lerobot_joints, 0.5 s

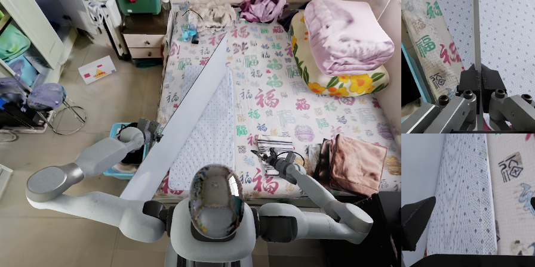R joints -55 19 -12 93 114 -17 -11, 475 -282 333, 61 56 -56, -9 -65 -75, 98. L joints -92 -25 137 -119 -111 28 -9, 479 271 545, 51 -27 -82, -42 -91 4, 5. Camera -112 26 1620, 49 3 -87, 3 -100 -1
{"right_j1.pos": -55.0, "right_j2.pos": 19.2, "right_j3.pos": -12.4, "right_j4.pos": 92.5, "right_j5.pos": 114.0, "right_j6.pos": -16.7, "right_j7.pos": -11.1, "right_grip.pos": 100, "left_j1.pos": -92.0, "left_j2.pos": -25.3, "left_j3.pos": 136.6, "left_j4.pos": -119.4, "left_j5.pos": -111.3, "left_j6.pos": 28.3, "left_j7.pos": -9.4, "left_grip.pos": 5}

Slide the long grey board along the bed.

{"right_j1.pos": -55.0, "right_j2.pos": 19.2, "right_j3.pos": -12.4, "right_j4.pos": 92.5, "right_j5.pos": 114.0, "right_j6.pos": -16.7, "right_j7.pos": -11.1, "right_grip.pos": 99, "left_j1.pos": -92.0, "left_j2.pos": -25.2, "left_j3.pos": 137.4, "left_j4.pos": -119.2, "left_j5.pos": -110.1, "left_j6.pos": 28.1, "left_j7.pos": -8.3, "left_grip.pos": 21}
